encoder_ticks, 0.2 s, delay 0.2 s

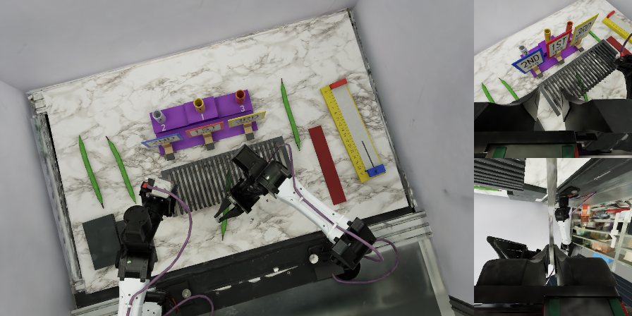R joints 34 102 85 -63 -52 101, 214 31 218, -36 72 -59, -89 -46 -2, 11. L joints -20 68 56 -16 13 6, 336 152 226, 74 -49 -47, -55 -83 0, 40. Camera 236 -21 1342, 11 -3 -99, -27 -96 0
2437,3214,3020,1336,1454,3198,11,1821,2822,2686,1863,2194,2114,40

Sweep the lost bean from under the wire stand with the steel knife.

2441,3215,3036,1303,1476,3199,0,1821,2822,2686,1863,2194,2114,42
